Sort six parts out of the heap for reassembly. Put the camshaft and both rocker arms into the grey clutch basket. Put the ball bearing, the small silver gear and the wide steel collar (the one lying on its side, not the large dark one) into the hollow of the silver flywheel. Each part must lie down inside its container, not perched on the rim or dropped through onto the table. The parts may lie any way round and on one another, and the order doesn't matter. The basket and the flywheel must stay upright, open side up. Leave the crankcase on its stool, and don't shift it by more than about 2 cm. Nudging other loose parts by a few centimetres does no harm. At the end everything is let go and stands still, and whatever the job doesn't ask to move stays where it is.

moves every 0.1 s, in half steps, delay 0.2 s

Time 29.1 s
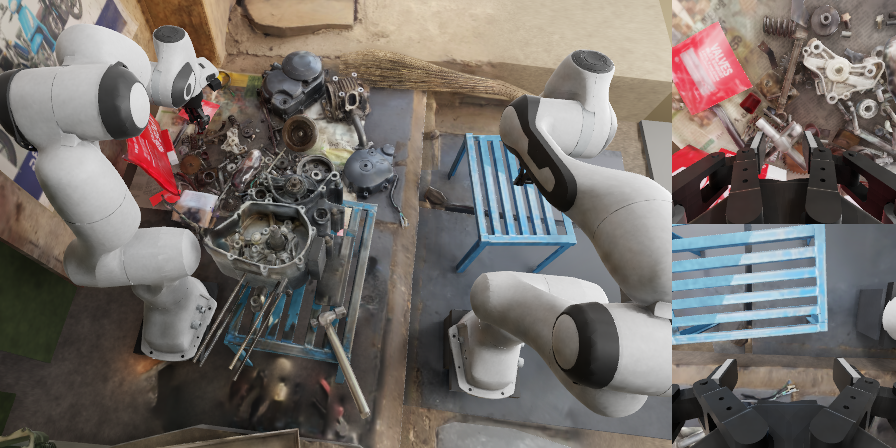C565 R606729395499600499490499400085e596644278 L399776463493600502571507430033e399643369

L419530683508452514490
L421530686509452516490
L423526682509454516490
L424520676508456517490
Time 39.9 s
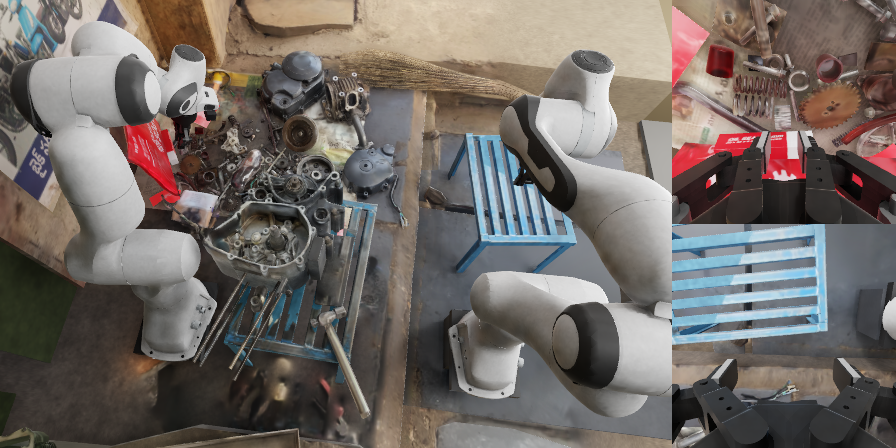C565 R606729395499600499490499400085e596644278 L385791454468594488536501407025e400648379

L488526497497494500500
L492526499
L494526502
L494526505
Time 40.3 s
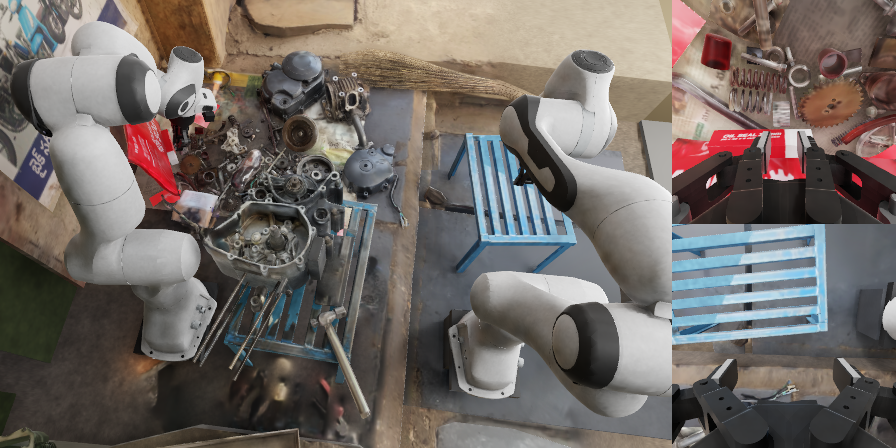C565 R606729395499600499490499400085e596644278 L383792453468594487539500408025e400649380

L492526506
L493526508
L492526509
L492526509
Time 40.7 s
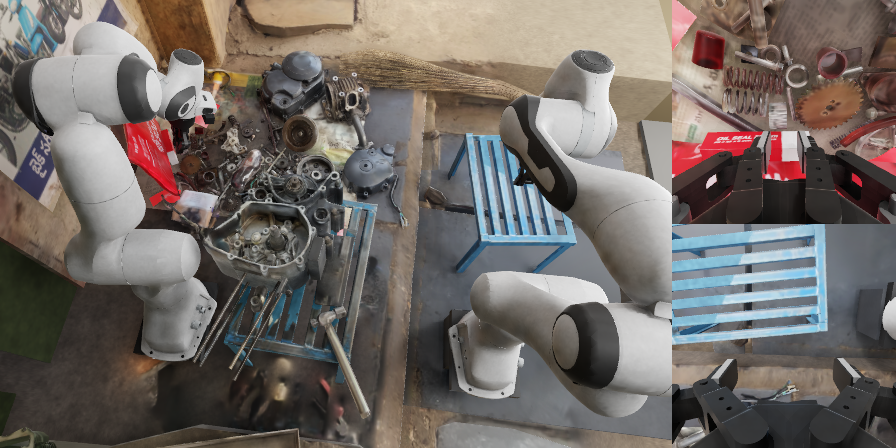C565 R606729395499600499490499400085e596644278 L383794452468594486540500408025e400649381

L492526509
L492526509
L492526509
L493524508
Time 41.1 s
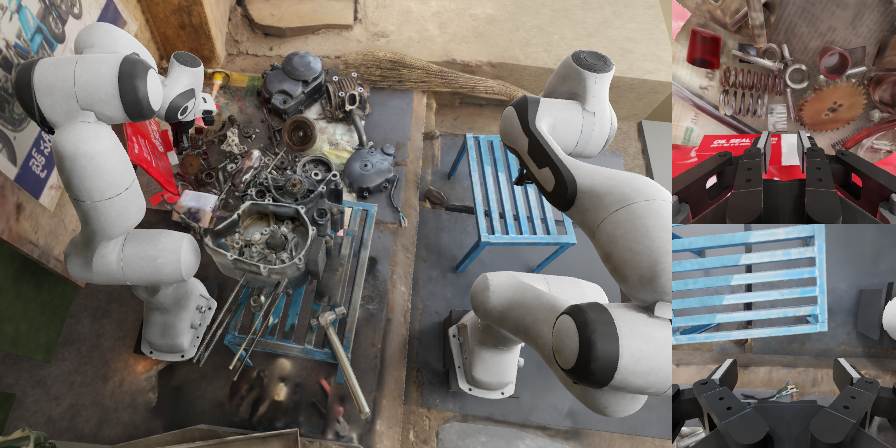C565 R606729395499600499490499400085e596644278 L382796452468594486540500408025e399650382

L493524508
L495524506
L495524506
L495524506
L496522505
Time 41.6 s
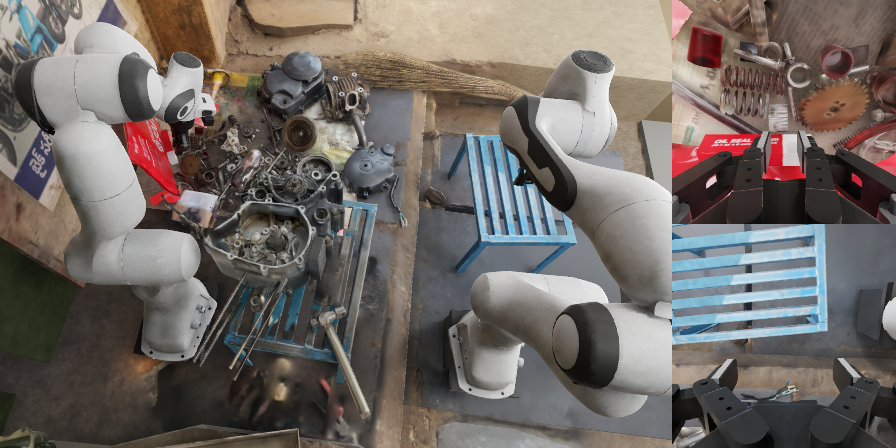C565 R606729395499600499490499400085e596644278 L382796452468594486540500408025e399650382

L498522504
L501518502
L504510502
L502500503
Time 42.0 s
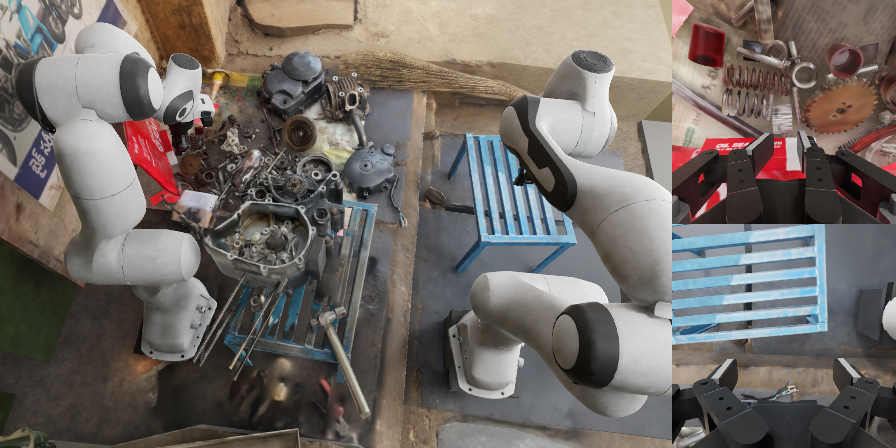C565 R606729395499600499490499400085e596644278 L381798452469594487540500408025e399651383

L502492506
L502486506
L501484504
L501486502
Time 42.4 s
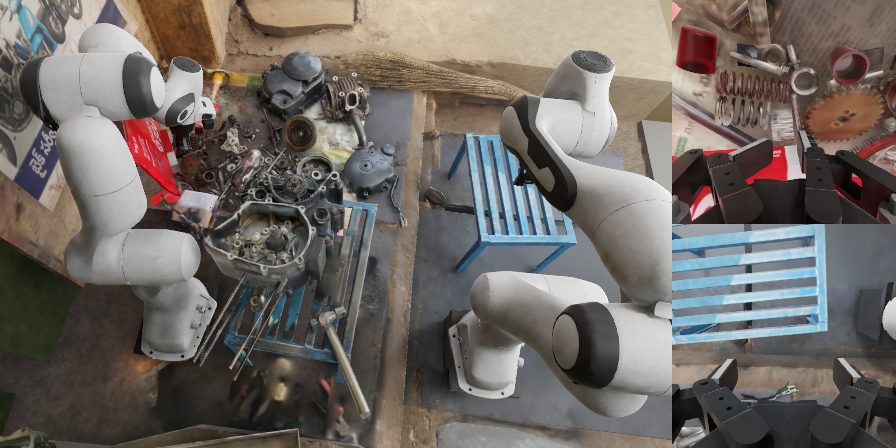C565 R606729395499600499490499400085e596644278 L381801452469594486540499408025e399653385

L502488499
L502488496
L502490496
L501490494
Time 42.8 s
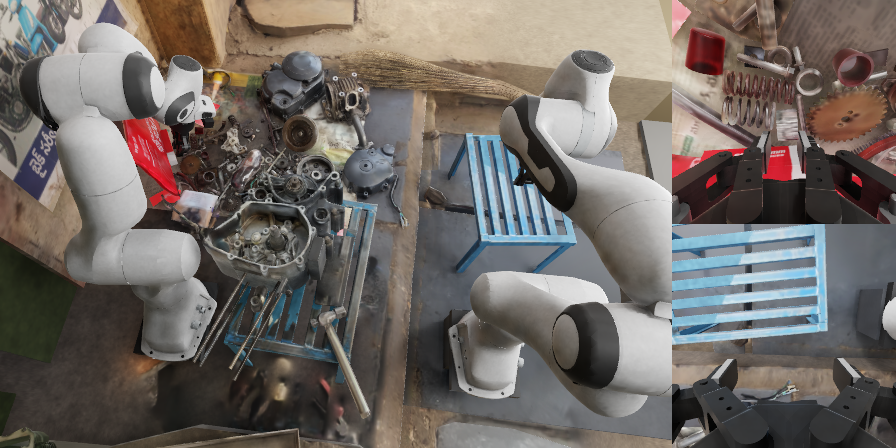C565 R606729395499600499490499400085e596644278 L381800453469594486540500408025e399653385

L501490494
L500492493
L500494493
L500498493
L501502492
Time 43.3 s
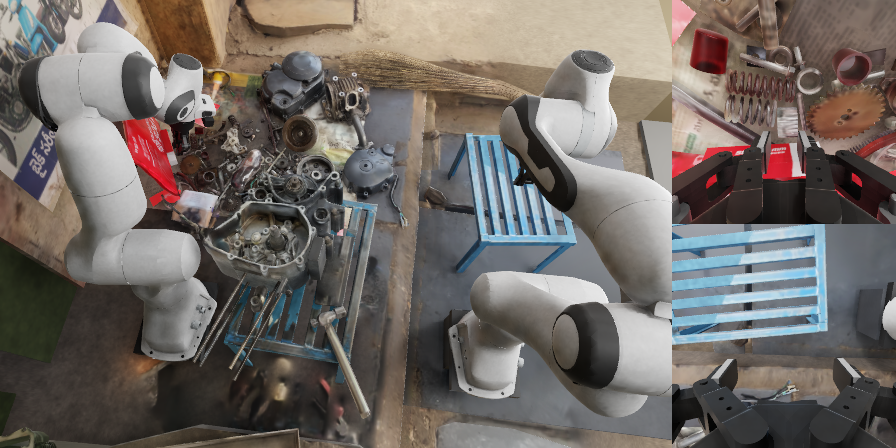C565 R606729395499600499490499400085e596644278 L381799454468594486540500408025e399652385

L502502493
L502502496
hold
hold
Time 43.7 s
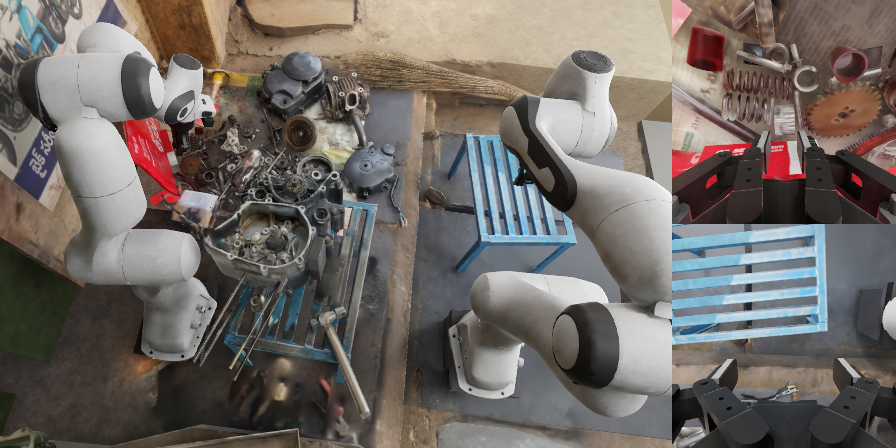C565 R606729395499600499490499400085e596644278 L381799453468594486540500408025e399652384

hold
L501500502502500499475
L500500500502500499475
L500502500502500499476
L500502500502500499484
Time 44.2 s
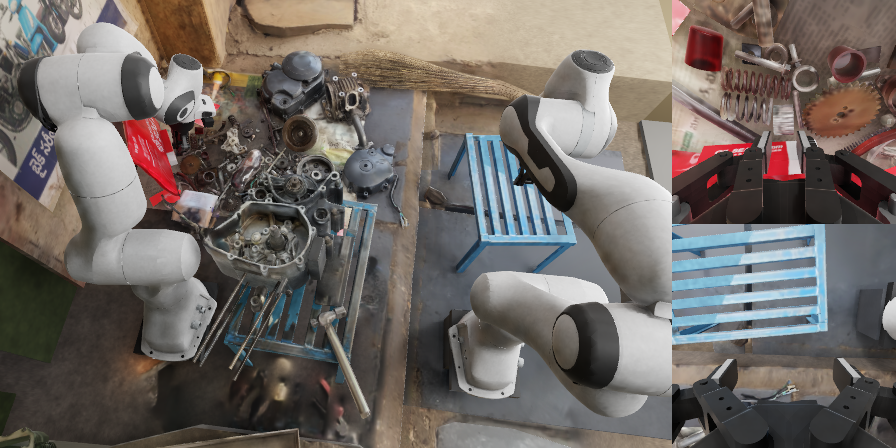C565 R606729395499600499490499400085e596644278 L381799453468594486540500408020e399652384

L501502502502500499484
L501502502502500499484
hold
hold
hold
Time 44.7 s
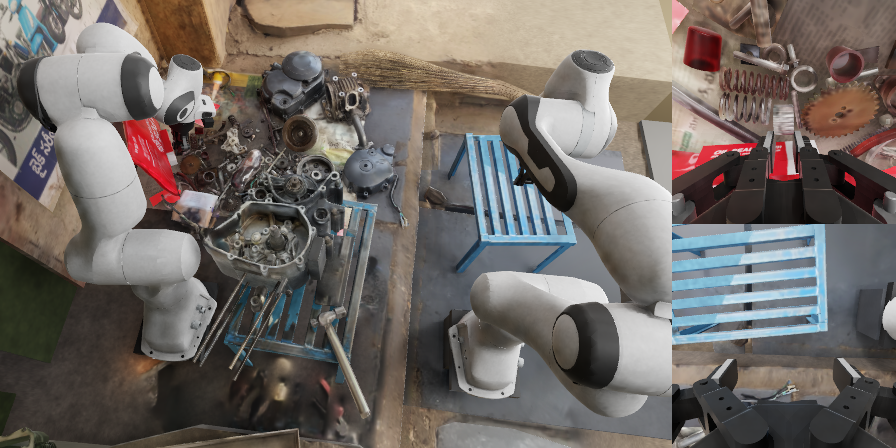C565 R606729395499600499490499400085e596644278 L381799452468594486540500408016e399652384

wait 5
L499486496
L500472490
L500434487
L501400484
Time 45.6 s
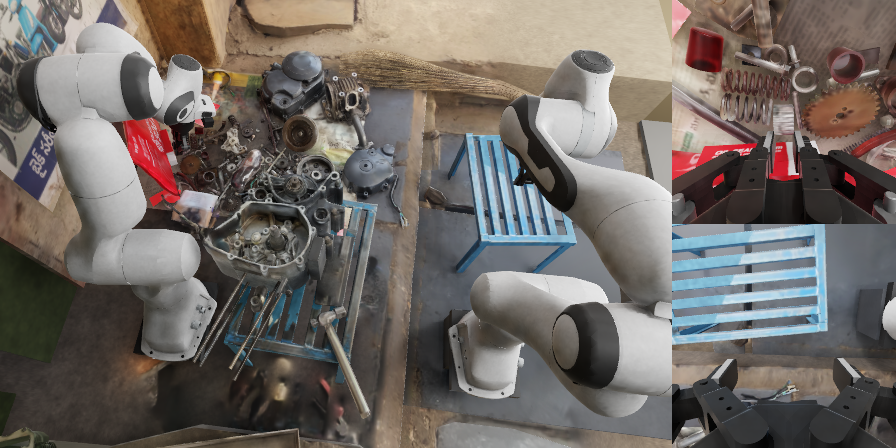C565 R606729395499600499490499400085e596644278 L381799453469594487540500408016e399651383

L515376484497504500490
L531364482496508498490
L572390476496514495490
L604422470497520492490
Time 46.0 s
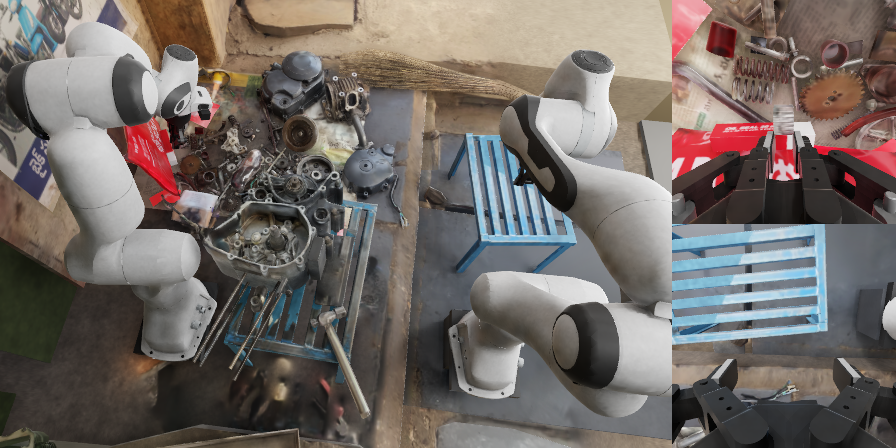C565 R606729395499600499490499400085e596644278 L382788452469594488541501409016e399647376

L640460463496526488490
L661486458495530486490
L669498459495532486490
L671500462495532486490
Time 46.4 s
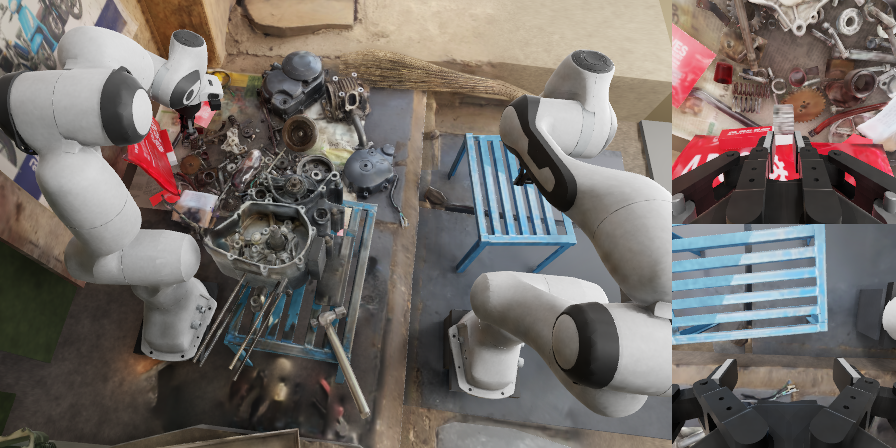C565 R606729395499600499490499400085e596644278 L397776450473596492533501406016e402641364

L670498463499534486490
L668496465499534486490
L667494463501534484490
L667494463501532484490
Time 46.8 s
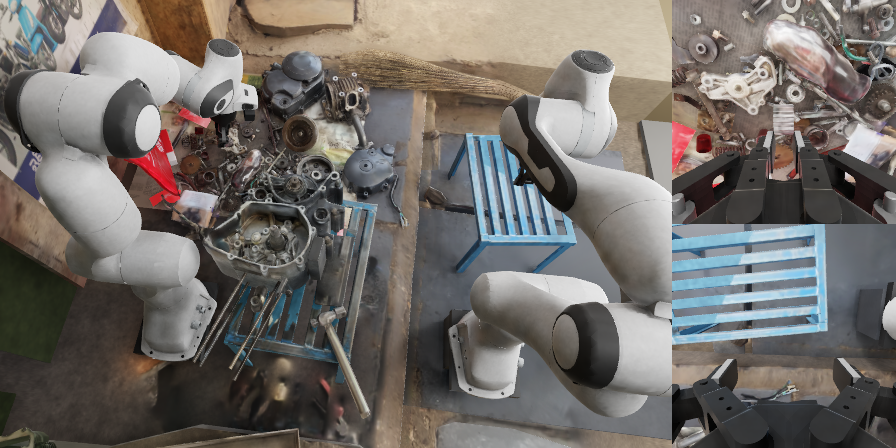C565 R606729395499600499490499400085e596644278 L423776444479598494519498402016e407640361

L667494463501532484490
L667494463501534484490
L671496465498534484490
L673498468498534484490
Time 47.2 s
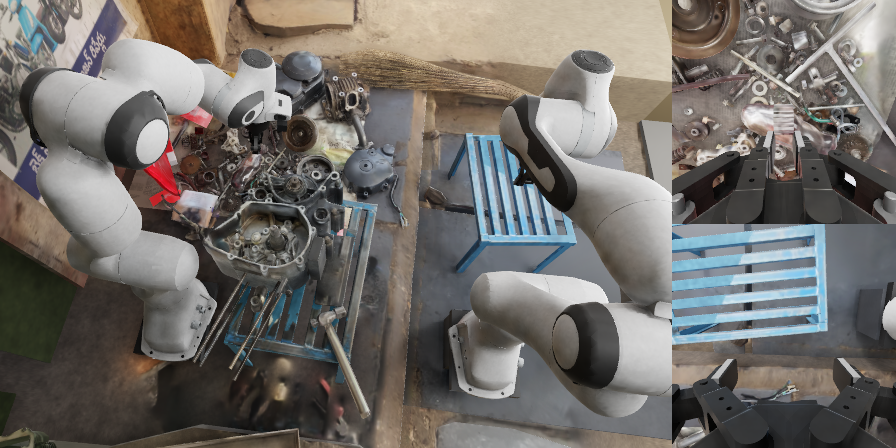C565 R606729395499600499490499400085e596644278 L448776439487599498504498400016e411640360

L674500473498532484490
L675508477498532484490
L651522485496526488490
L627532490494522489490
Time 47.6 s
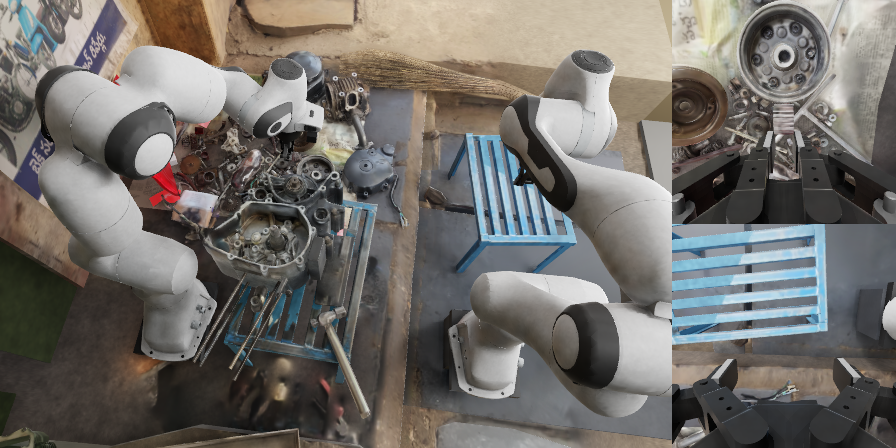C565 R606729395499600499490499400085e596644278 L471773432494600502488501401016e415640359

L586548498494514492490
L555560507494510495490
L532558509494506499490
L523552510496506501490
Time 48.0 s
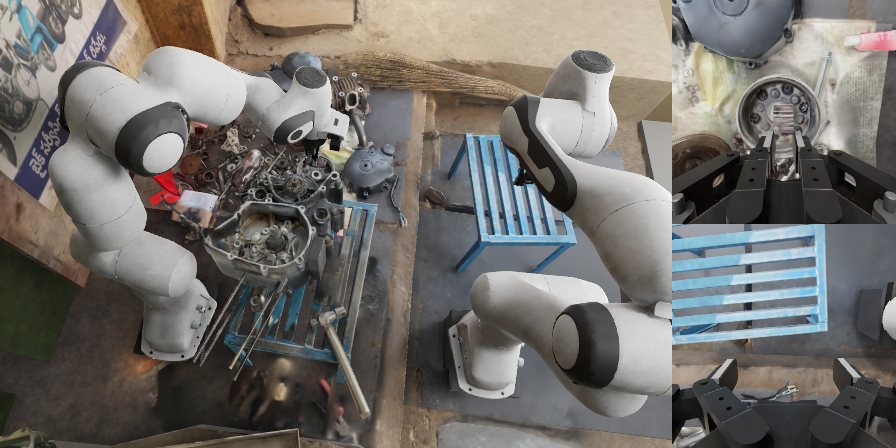C565 R606729395499600499490499400085e596644278 L487776429500600502479502402016e419642363

L520536513498506501490
L519524516501506502490
L516516515501506502490
L516512515501506502490
